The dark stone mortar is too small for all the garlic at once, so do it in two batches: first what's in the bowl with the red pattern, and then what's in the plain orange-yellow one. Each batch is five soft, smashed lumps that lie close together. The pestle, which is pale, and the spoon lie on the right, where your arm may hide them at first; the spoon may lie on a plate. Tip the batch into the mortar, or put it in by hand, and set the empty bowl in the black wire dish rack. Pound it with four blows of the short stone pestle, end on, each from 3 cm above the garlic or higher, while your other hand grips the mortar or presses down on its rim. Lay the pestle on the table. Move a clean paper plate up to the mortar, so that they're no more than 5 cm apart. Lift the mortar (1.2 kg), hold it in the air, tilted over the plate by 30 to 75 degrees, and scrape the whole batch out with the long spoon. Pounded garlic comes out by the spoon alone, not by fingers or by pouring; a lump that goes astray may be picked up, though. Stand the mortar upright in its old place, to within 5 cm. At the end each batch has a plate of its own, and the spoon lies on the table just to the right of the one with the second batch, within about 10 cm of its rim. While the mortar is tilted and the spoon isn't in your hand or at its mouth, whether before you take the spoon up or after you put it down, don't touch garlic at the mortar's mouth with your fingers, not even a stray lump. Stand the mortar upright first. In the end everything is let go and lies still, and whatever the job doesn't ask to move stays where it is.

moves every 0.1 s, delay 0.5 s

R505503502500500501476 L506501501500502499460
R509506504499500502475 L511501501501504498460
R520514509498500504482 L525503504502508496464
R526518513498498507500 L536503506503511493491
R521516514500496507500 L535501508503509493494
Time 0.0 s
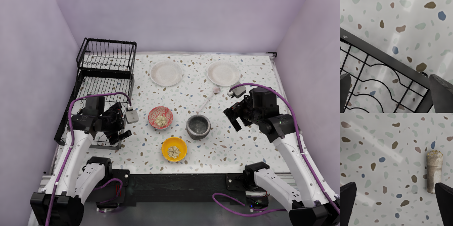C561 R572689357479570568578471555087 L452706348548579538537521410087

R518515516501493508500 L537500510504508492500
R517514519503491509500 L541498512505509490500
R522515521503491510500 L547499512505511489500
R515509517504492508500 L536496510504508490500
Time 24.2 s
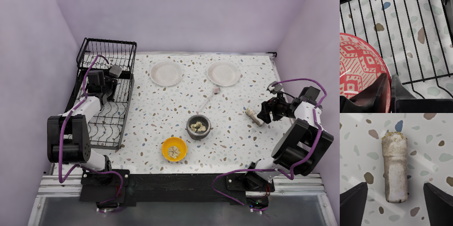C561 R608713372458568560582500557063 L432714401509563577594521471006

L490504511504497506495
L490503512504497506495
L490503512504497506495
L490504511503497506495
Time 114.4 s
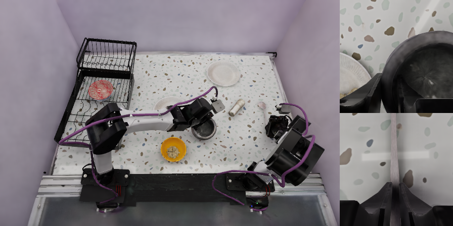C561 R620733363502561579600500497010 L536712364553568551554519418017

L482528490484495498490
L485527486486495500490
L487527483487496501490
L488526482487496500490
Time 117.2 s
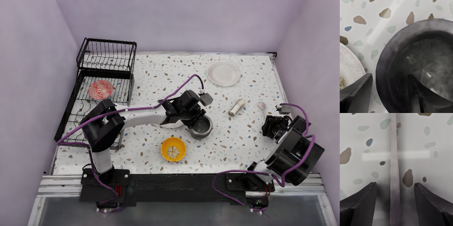C561 R620733363502562579600501497043 L531717364557573538559497419040

R496468497 L494458469507497498500
R495483496 L493470462507496498500
R494498495498499503500 L493482471506495498500
R495501496 L488498471505493500500
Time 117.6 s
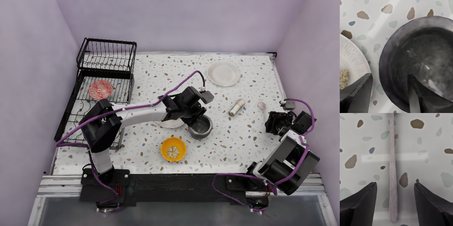C561 R621723364503560580600499497043 L530711363554576537559498419040

R498498499 L486508471505491500500
R499497500 L485512468506491500500
R500496501 L488512465507492498500
R500496501 L492509469508491495500
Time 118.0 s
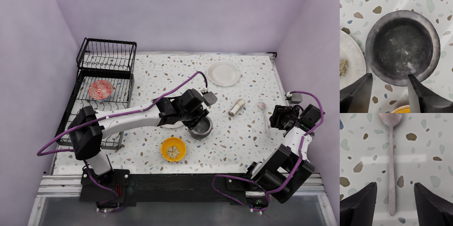C561 R621713364503561579600500497043 L530698353556572541557502418040

R501496501 L494508474508490494500
R501496501 L497505484507490493500
R501497501 L498503488506490493500
R501498501 L499501491506491493500
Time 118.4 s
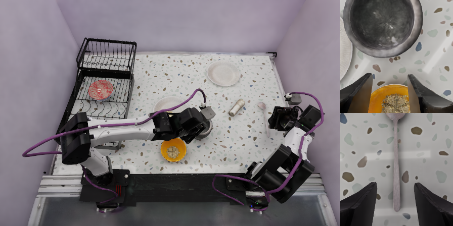C561 R620714363501562578600502497043 L525702341552572545558508419040

R501499501 L499500491505492493500
L499500490505493494500
R501499501 L499500494504493494500
R501499501 L499499496504493494500
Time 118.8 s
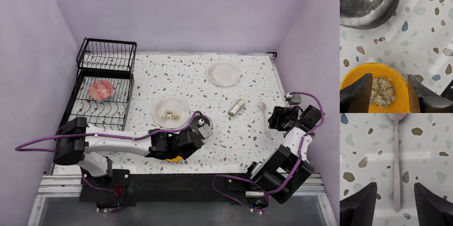C561 R620713363501561579600502497043 L522707330551570550559514420040

R501499501 L499500498503494495500
L499500497503494495500
L500500497503495495500
L499501497503495496500
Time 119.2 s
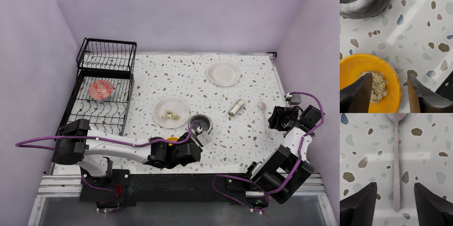C561 R620713363501561579600501498043 L521709325551567554562516423040

L500500499502495496500
L500499502502495496500
L500499504502495497500
L500499504502496498500
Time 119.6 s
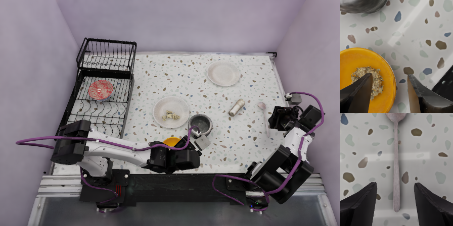C561 R620713363501561579600501498043 L521710323550565556563516424040

L500499503502497498500
L500500503502497498500
L500500503502497498500
L500500502
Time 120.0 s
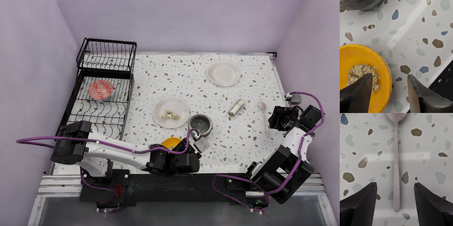C561 R620713363501561579600501498043 L520710321551564557564516425040

hold
hold
hold
hold
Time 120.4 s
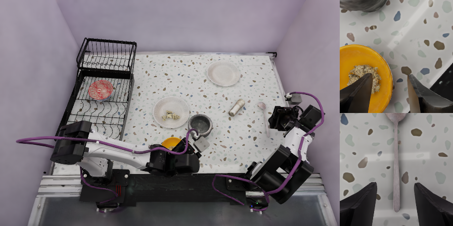C561 R620713363501561579600501498043 L520710322550563559566516427040

L500502500
L500502500
hold
hold
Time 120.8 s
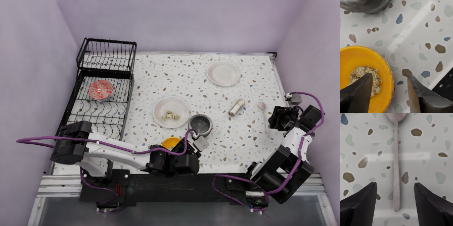C561 R620713363501561579600501498043 L520710322550562561568516428040

L500502500
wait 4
L499504499
L498507499
L497516498
L496522498
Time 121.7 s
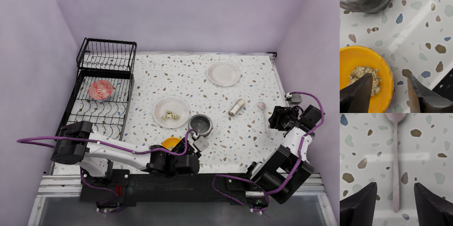C561 R620713363501561579600501498043 L520710322550562561568516428040

L497525498
L499523498
L503516499499500497500
L505508499499500496500
L506506499499500496500
L505505499499500497500
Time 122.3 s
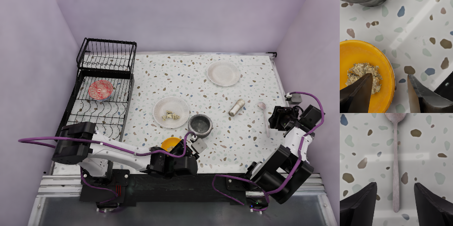C561 R620713363501561579600501498043 L518716322549563561567517428040

L503508500
L502508500
L501508500
L502508500
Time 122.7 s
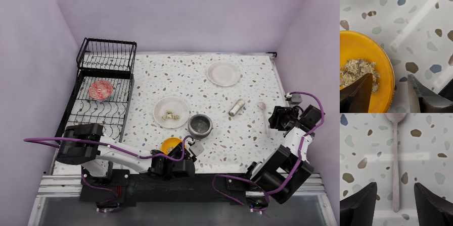C561 R620713363501561579600501498043 L517722322549563561567518428040

L502506499
L502503499
L502500499
L503499499
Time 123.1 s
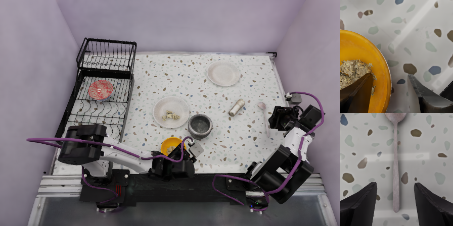C561 R620713363501561579600501498043 L517725322549563561567517428040

L502499499
hold
hold
hold
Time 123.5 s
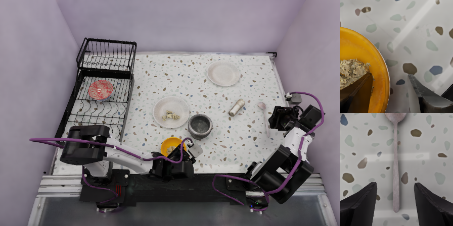C561 R620713363501561579600501498043 L517727322549562561567517428040

L501500499500501500461
L501499499500501500461
L501499500500501500475
L501502497497501500492
L501503497497501500492
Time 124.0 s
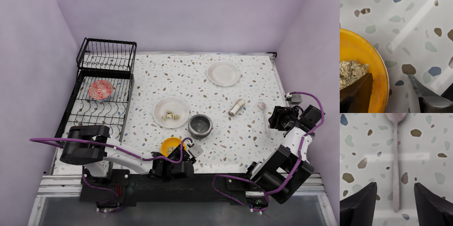C561 R620713363501561579600501498043 L518727322550562560567516428040

L500502497497501500492
L500496497
L500491497
L500474498
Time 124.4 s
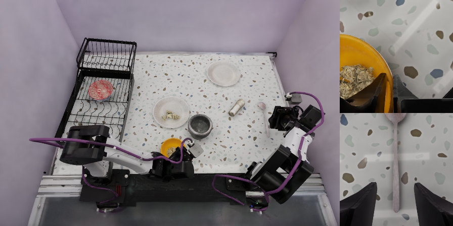C561 R620713363501561579600501498043 L518726323550561562567518428009

L500458499
L502439501
L504423505502497497493
L508423508500497497493
L508430510498497500493
L515446513493498503493
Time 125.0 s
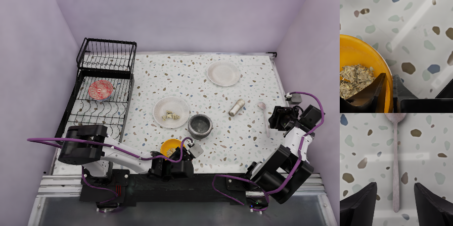C561 R620713363501561579600501498043 L517725321550564558565516426009

L522458514489499504493
L531475514485501505493
L532488511484502506493
L529492508485503505493
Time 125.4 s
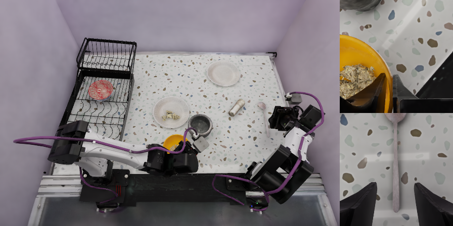C561 R620713363501561579600501498043 L522704320553564555565510425009

L519491504490503503493
L516487503492503501493
L514485504494502500493
L517484507494501499493
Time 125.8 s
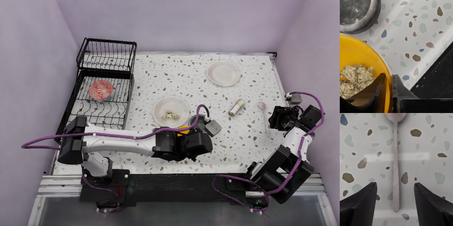C561 R620713363501561579600501498043 L531695324552572547566501425009

L516486508496500499493
L513488507497500500493
L511487507498500499493
L511486507498500499493
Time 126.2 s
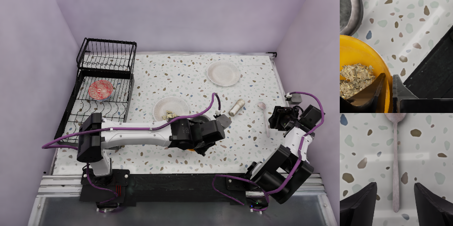C561 R620713363501561579600501498043 L537696325549580534564493424009

L510486509498499499493
L511485509499499499493
L508487508
L504488507
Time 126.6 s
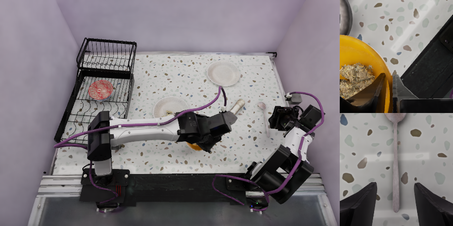C561 R620713363501561579600501498043 L542696325549583527563488424009

L502488506502499498493
L502487507503499498493
L503486508503499497493
L502486508503498497493
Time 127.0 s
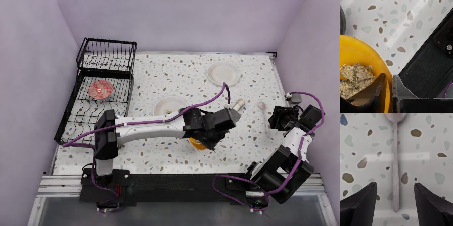C561 R620713363501561579600501498043 L545695326548585523563485424009

L503487508503498497493
L502490507503499498493
L500493505503499499493
L499497503
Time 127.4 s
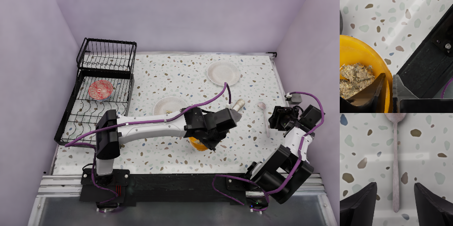C561 R620713363501561579600501498043 L545695326548585522563484424009

L498499502
hold
hold
hold
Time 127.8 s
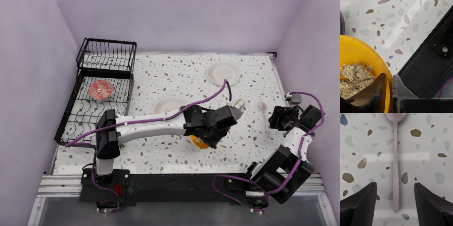C561 R620713363501561579600501498043 L546693327550584523563483424009

hold
hold
L501499500498499500493
L502499502495498500493
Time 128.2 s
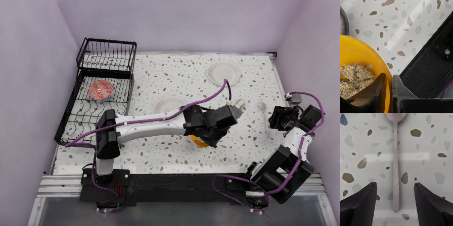C561 R620713363501561579600501498043 L546692328549584525564485425009

L506499505489494500493
L509501508483491500493
L512507508477488501493
L511513505473487503493
L509514502470486502493
L509512500469485501493
L507510501469485499493
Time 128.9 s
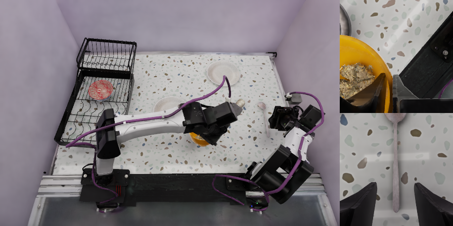C561 R620713363501561579600501498043 L547689330550583524566482427009

L509507503470484498493
L509507504470484497493
L510507505470484496493
L509507505469484495493
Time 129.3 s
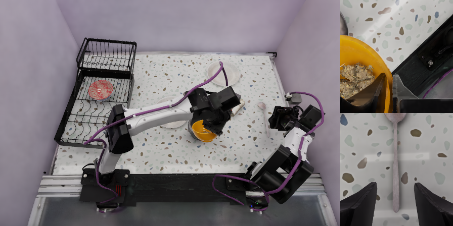C561 R620713363501561579600501498043 L550690336548587515575469441009

L509506506469485494493
L509504507469486491493
L509504508469487489493
L507507508468488488493
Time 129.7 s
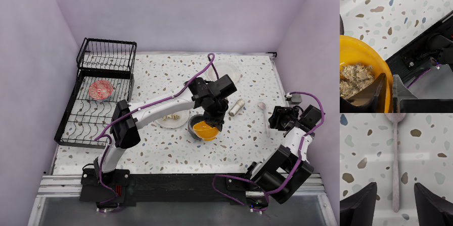C561 R620713363501561579600501498043 L552690341549587504581456462009

L505507507468489488493
L504502506469491486493
L504497505471492485493
L503494503473493484493
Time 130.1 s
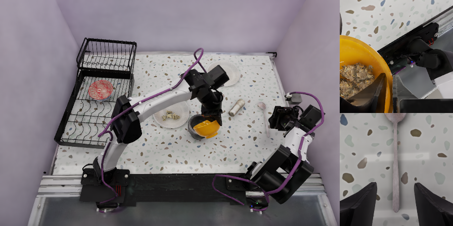C561 R620713363501561579600501498043 L552690347556582492582443490009

L501491501474494483493
L499487501475495482493
L498481501476496481493
L498481501477497481493
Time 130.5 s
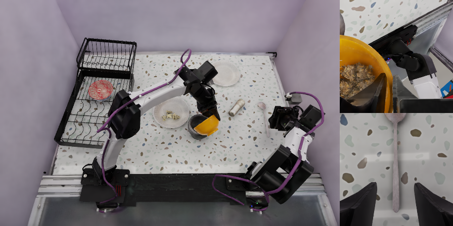C561 R620713363501561579600501498043 L551694353563576483578438512009

L497480500477498480493
L495481499478499480493
L495481498481500481493
L496481498484500483493
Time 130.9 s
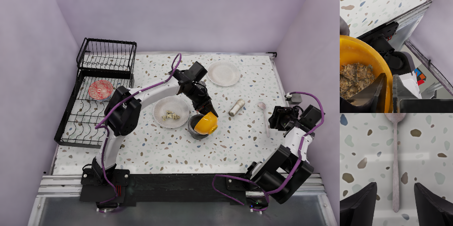C561 R620713363501561579600501498043 L550697358573564476568435534009

L496481499486500484493
L495482500487500484493
L494483501488500485493
L494484500490501487493
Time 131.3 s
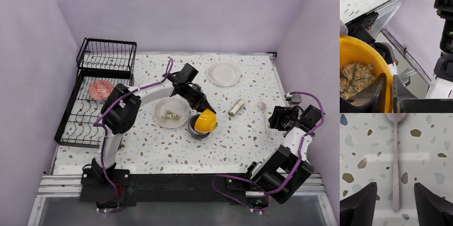C561 R620713363501561579600501498043 L549698361581551472558434549009

L495486497492502490493
L495488493494504493493
L494491490494505495493
L493493488494506496493
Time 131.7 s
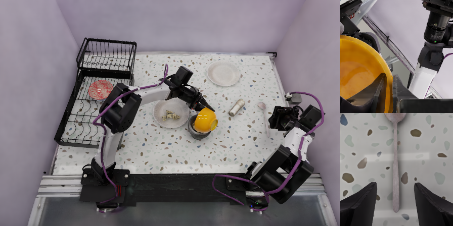C561 R620713363501561579600501498043 L548697362587538470549435559009

L493494488493505497493
L494495489494505497493
L495495492496504498493
L497493495498503498493
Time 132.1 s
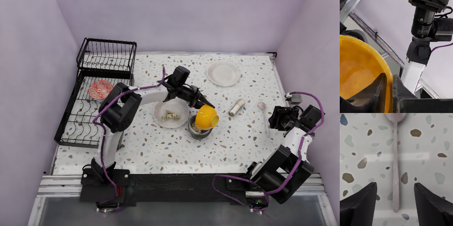C561 R620713363501561579600501498043 L548695365591532472542433561009

L498494498
L499496499
L500497500
hold
